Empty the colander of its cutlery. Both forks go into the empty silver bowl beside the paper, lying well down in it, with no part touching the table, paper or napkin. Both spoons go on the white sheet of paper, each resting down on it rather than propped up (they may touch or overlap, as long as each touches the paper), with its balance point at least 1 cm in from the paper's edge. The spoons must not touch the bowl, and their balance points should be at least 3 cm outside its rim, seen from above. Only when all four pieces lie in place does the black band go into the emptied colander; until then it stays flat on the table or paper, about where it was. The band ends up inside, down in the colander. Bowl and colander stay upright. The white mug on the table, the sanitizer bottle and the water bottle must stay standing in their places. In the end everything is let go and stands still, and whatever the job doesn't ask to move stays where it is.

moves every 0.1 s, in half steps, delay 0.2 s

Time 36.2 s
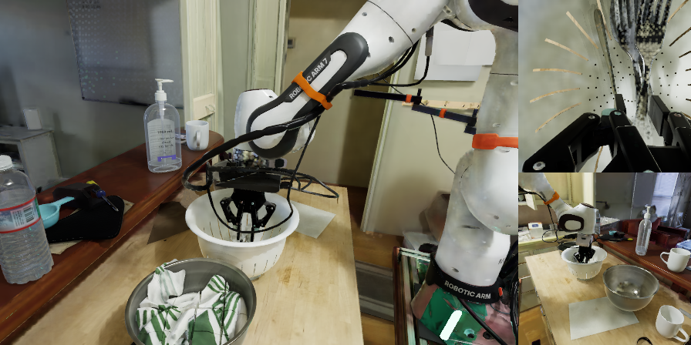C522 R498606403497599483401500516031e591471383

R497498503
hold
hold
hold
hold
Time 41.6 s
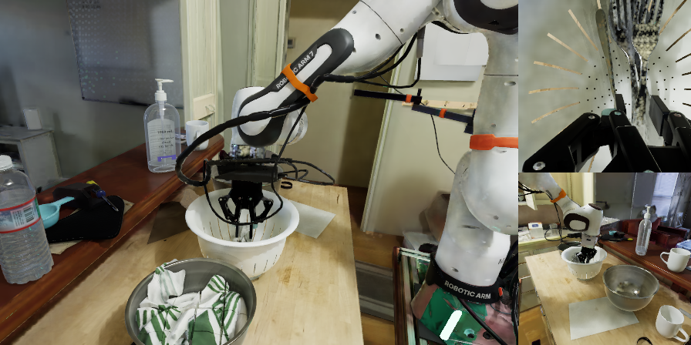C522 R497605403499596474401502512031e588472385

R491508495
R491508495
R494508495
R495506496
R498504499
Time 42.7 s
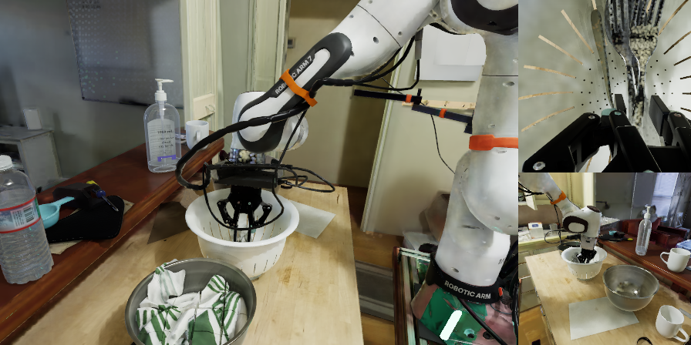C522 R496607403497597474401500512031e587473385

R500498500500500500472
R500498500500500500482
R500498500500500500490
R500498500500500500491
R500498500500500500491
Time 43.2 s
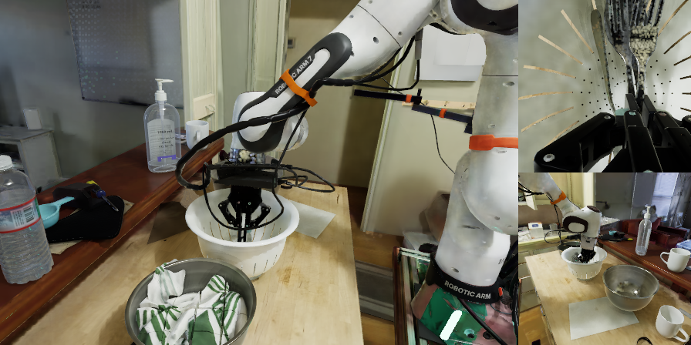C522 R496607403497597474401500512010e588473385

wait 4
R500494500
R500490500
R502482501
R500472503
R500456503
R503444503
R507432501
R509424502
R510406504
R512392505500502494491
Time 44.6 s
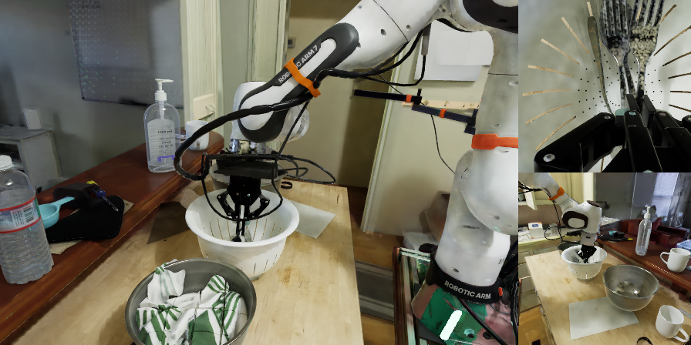C522 R494600403495596474401498511010e591471383

R512416505502504494491
R515446508504504493491
R516476509504504493491
R516494509502502491491
R513500509502502491491
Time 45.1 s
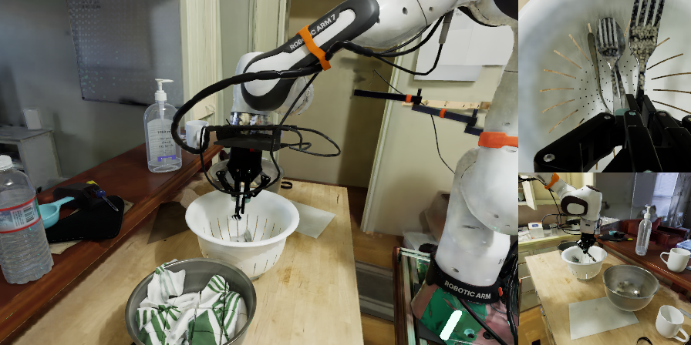C522 R494585402493596473401496511010e598469380

R513500509502502491491
R509498508502502494491
R505498507
R502496504
hold
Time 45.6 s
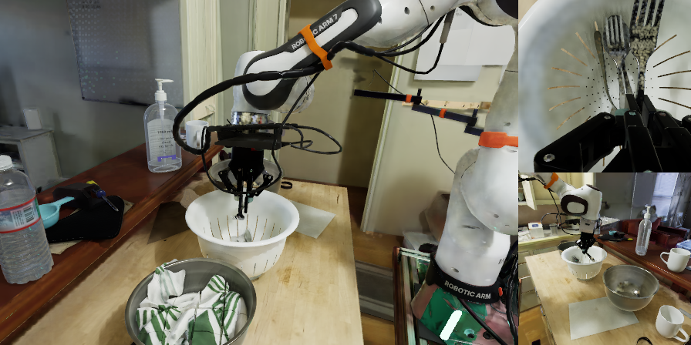C522 R496586403496597474401499512010e599469380

hold
hold
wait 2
R499482502
R499462504503500500491
R498440520
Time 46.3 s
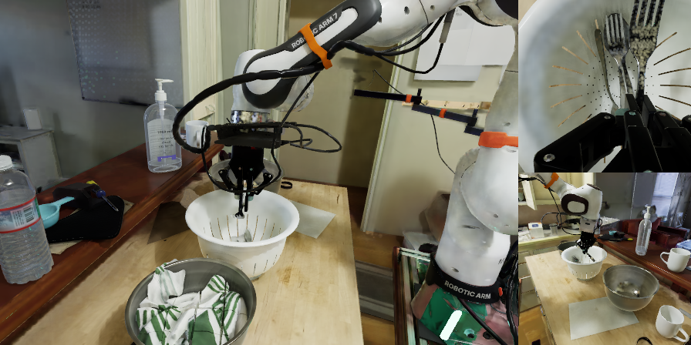C522 R496585403497597474401500512010e599469380

R498424536506500500491
R500432558507502501491
R498446575507502501491
R497472588507502501491
R495490594
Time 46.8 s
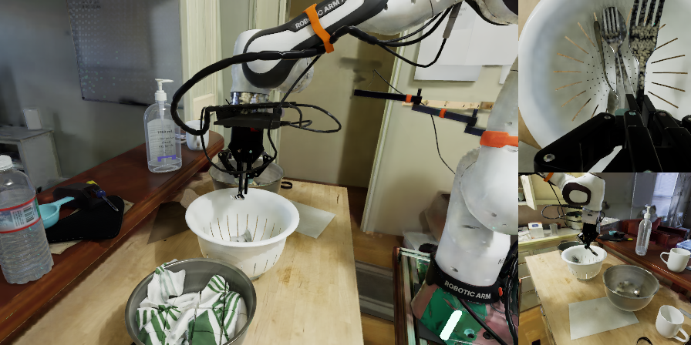C522 R495573410497598478401499512010e601469380

R491502596506498500491
R487510597504494498491
R484512597504494498491
R482512596504494498491
R481510598504494501491
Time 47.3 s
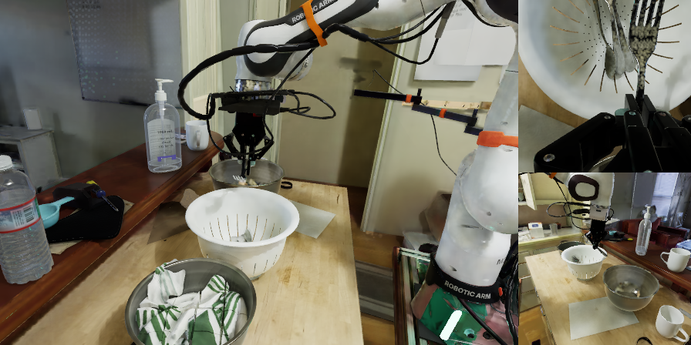C522 R496571428496598483401499515010e599470383

R481510598504492501491
R482510599504492501491
R482510599504492498491
R482510599504494498491
R481512600504494498491
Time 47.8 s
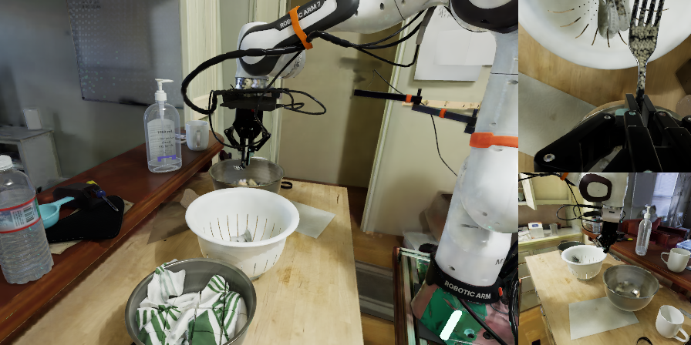C522 R495571446496599487401498515010e593472389

R481512600506494500491
R481512600506492500491
R481514600506492500491
R481516600504492498491
R481528598504492498491
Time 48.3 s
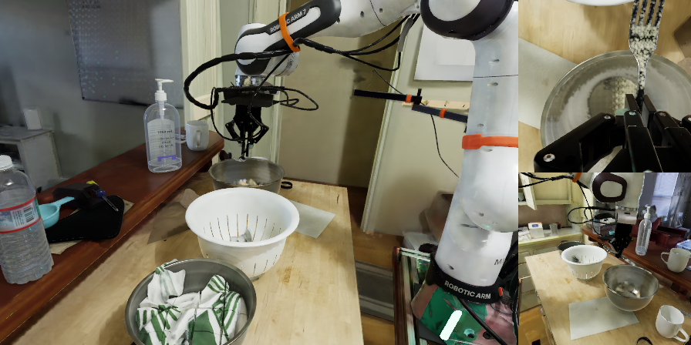C522 R494571465496600491401498515010e586476396

R479538596506492500491
R481562582506492500491
R482580569506492500491
R481598549507494501491
R478608534509494502491
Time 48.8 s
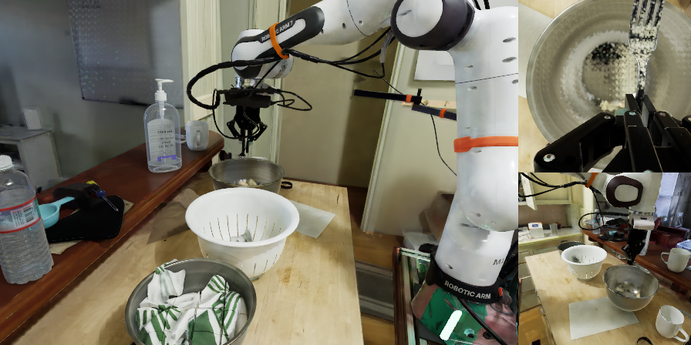C522 R494576480498600494401499515010e580481403

R480612520509492502491
R485612511509492502491
R490606502507492504491
R491594498507492504491
R493580496506492502491
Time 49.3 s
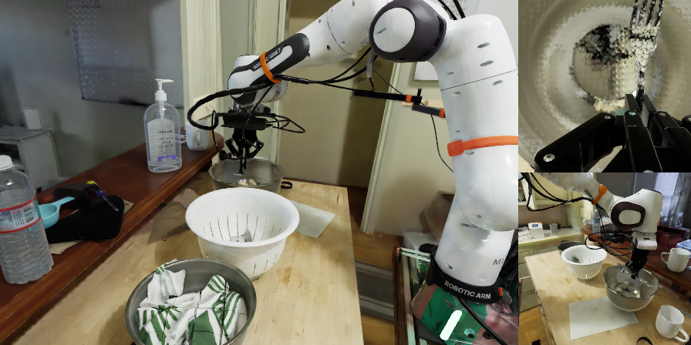C522 R492592485498600497401499515010e575486407

R493556496505494504491
R493548496505494504491
R493542496505494504491
R494542495503494503491
R494540495503494503491
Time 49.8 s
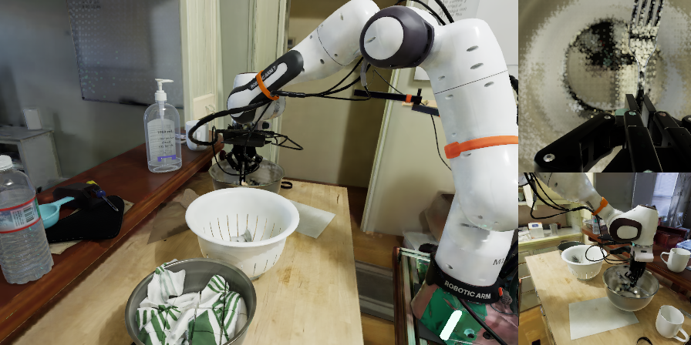C522 R492603485498600499401499515010e571489409

R491540495503494503491
R491538495503494503491
R491538495502494504491
R491536495502494504491
R491530495503494505491
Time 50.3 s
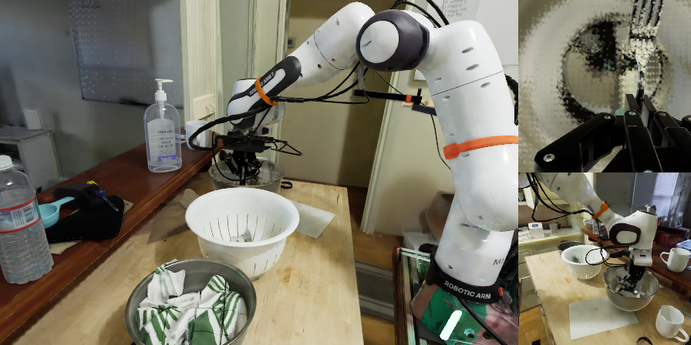C522 R492608485499600498401499515010e570490410

R492524493503494505491
R492520493502494504516
R494518492502494504516
R492516493502494504516
R492516493502494504507
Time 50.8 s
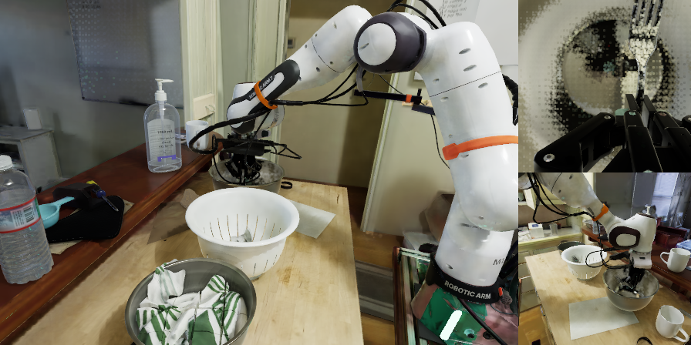C522 R492609485499600499401499515014e570491411

R494516492502494504500
R495512493
R497506495
hold
hold
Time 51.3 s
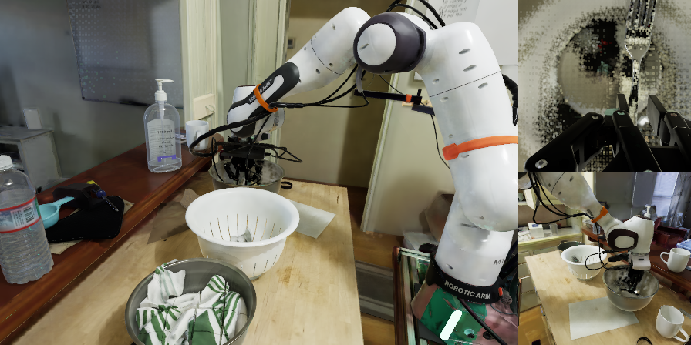C522 R492612484497600500401497512026e569491410

hold
hold
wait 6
R501478498
R500460497
R501434487
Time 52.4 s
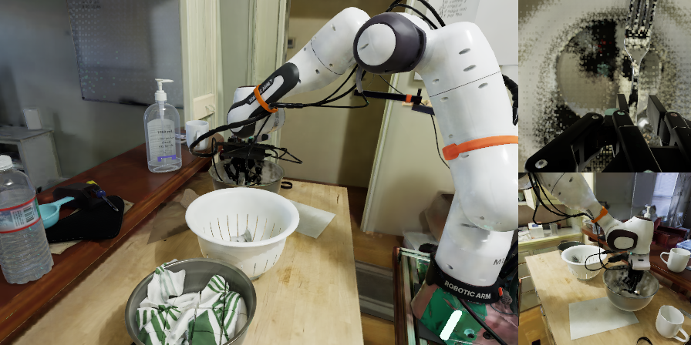C522 R491612484497600500401497512026e570490410

R504418474
R510412455495498496500
R515412441494496495500
R518420431492496493500
R523428425492496493500
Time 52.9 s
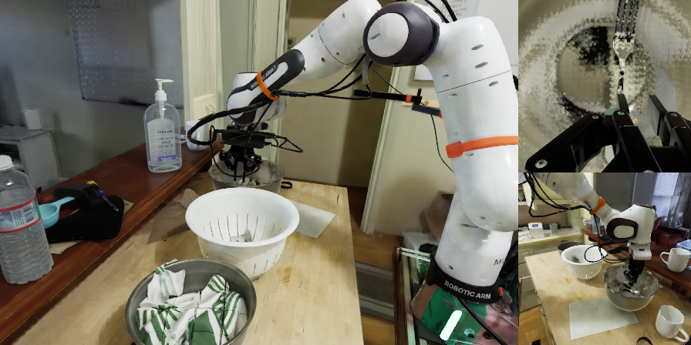C522 R489600482495600500401495510026e573486407

R525436420494496495500
R526440416494496495500
R525448410494496495500
R525452405494498495500
R525460402494498495500
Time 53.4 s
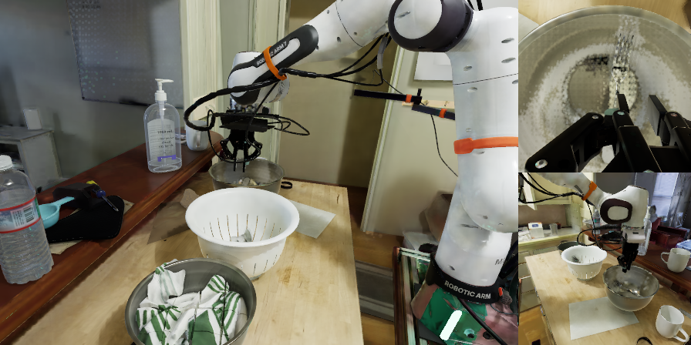C522 R490587470495600496400495506026e579480400

R525464399494498495500
R524472396494498495500
R524478396494500495500
R526486395494500495500
R524492394494500495500
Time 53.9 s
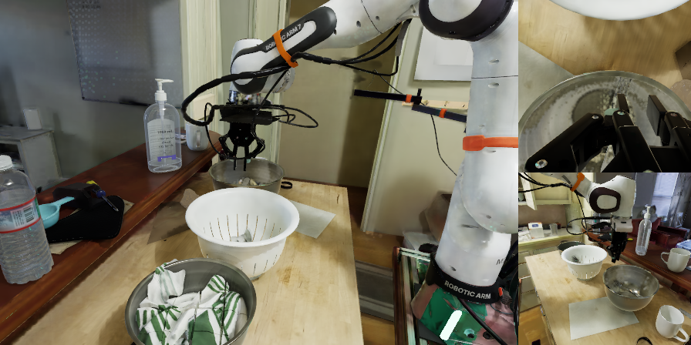C522 R491580452496600492400496500026e587474392

R523496395494500495500
R523496395494500495500
R523500398494500495500
R522502399495500496500
R522510402495498496500
